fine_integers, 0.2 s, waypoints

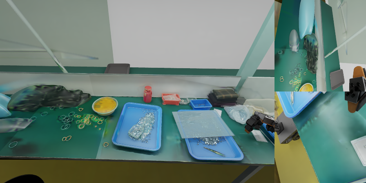R 632 -754 836, -10 38 -92, -21 89 39, 104, tips -96 -62 159, -143 -170 147, -120 -189 138, -38 -90 42, -19 -109 34. L 792 655 1558, 58 5 -81, 63 60 49, 49, tips -96 74 149, -102 123 152, -77 141 150, -38 91 41, -19 109 34. Base. Camera 93 2 1549, 81 0 -59, 0 -100 0
63207,-75391,83605,3563,-30054,-6124,10397,-9558,-6160,15870,-14282,-16967,14705,-11952,-18928,13844,-3752,-9037,4154,-1909,-10878,3378,79174,65472,155757,11275,23161,4306,4855,-9551,7406,14898,-10165,12348,15246,-7724,14077,15028,-3769,9090,4103,-1870,10914,3427,0,0,0

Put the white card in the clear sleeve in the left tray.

62447,-74873,83601,3563,-30054,-6124,10305,-9546,-6234,15819,-14344,-17046,14719,-12045,-19030,13802,-3764,-9067,4183,-1933,-10911,3371,79165,65463,155741,11276,23156,4301,4762,-9596,7346,14956,-10124,12295,15236,-7682,14018,15017,-3741,9083,4178,-1882,10934,3434,0,1,1
